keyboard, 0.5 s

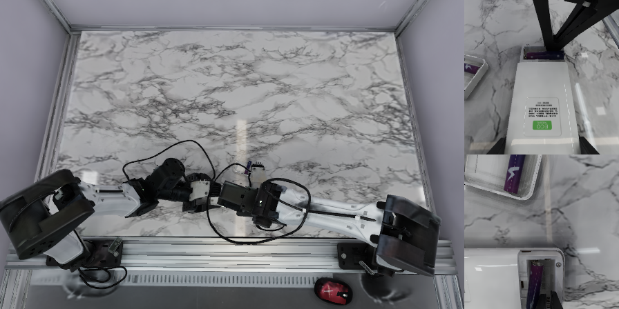R 59 835 121, -4 98 20, 100 5 -6, 4. L -47 850 141, 85 53 -4, -4 0 -100, 55. Camera 863, 0 95 30, 100 0 0

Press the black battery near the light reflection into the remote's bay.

R> r19 s6 x1 L> x6
